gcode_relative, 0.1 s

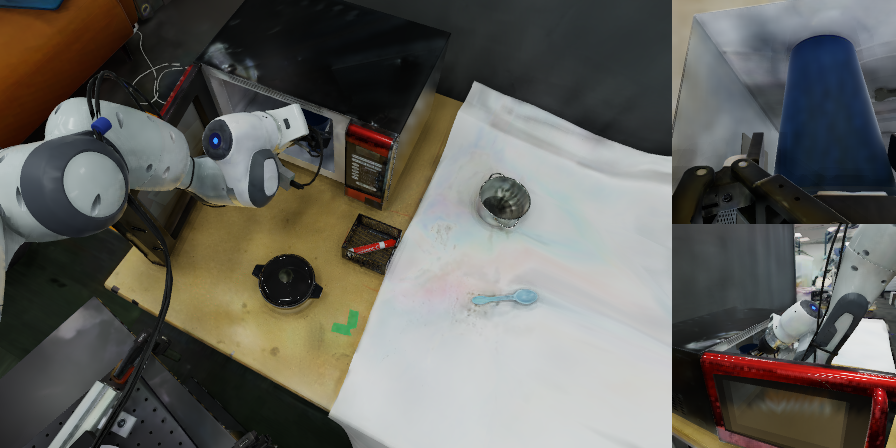R 786 237 131, 76 6 -64, -7 100 0, 89. Camera 297 -242 955, 35 29 -89, 64 -77 0

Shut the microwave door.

G91 G1 X0.0 Y0.0 Z0.0 A0.0 B0.0 C0.0 S89.2
